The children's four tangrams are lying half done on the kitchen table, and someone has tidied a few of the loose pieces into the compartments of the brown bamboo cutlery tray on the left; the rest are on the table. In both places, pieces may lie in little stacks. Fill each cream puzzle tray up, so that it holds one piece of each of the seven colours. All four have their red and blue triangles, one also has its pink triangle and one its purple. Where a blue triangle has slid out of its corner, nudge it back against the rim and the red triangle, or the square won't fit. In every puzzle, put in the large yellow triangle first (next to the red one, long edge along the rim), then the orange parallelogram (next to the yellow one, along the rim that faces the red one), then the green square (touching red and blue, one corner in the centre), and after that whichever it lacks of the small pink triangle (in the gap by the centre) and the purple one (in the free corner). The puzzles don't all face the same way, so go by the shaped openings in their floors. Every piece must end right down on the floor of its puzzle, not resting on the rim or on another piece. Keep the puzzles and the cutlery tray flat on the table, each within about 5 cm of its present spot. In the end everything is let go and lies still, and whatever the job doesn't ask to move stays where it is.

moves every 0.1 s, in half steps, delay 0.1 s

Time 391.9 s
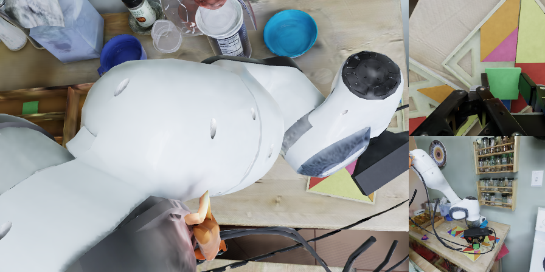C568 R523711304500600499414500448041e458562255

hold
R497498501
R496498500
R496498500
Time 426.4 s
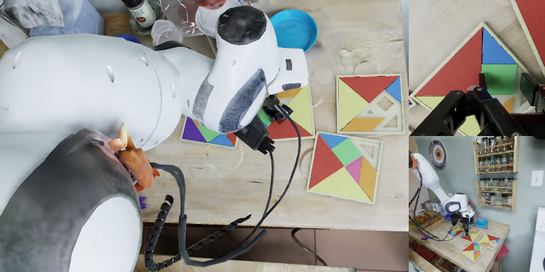C568 R484713330500600501428500569046e447563259

hold
hold
hold
hold
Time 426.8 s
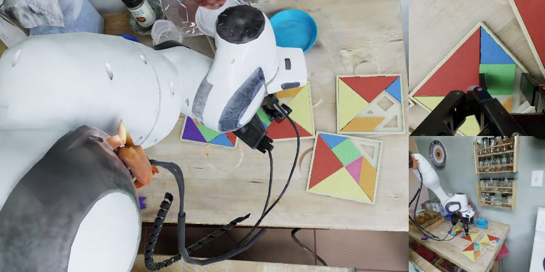C568 R484713330500600500428500570046e447563259

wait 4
R501500498
R501502498
hold
R501504498
R501504498
hold
hold
hold
R501494498
R501486498
R492476498500498500514
R482468495500498500514
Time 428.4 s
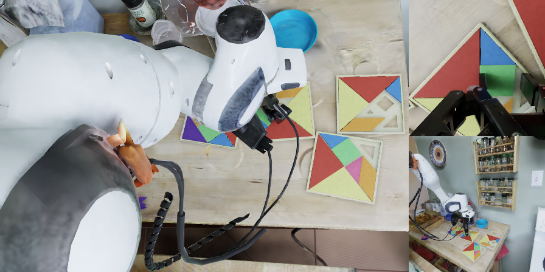C568 R484713330500600500429500570047e446563259

R456464490500496500511
R433462482500494500500
R413466471500492500500
R404470464502490501500
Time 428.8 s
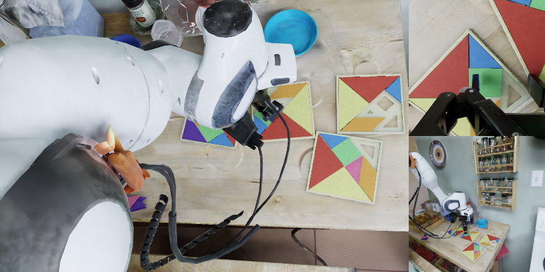C568 R478710331501600499428501569060e445562256

R409472462502490501500
R409474462502490501500
R408474464502488501500
R404474464504488502500
